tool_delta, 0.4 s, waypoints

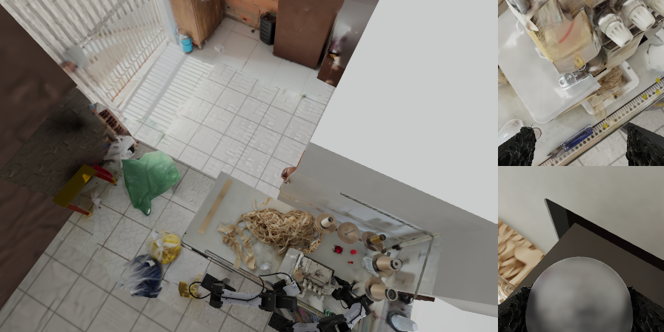R 505 1710 -91, -40 62 67, -41 54 -74, 60. L 205 1524 -109, 47 84 26, 47 2 -88, 59. Camera 1762, 0 94 35, 100 0 0

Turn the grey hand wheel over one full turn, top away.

R506497496489503506520 L500500500500500500501
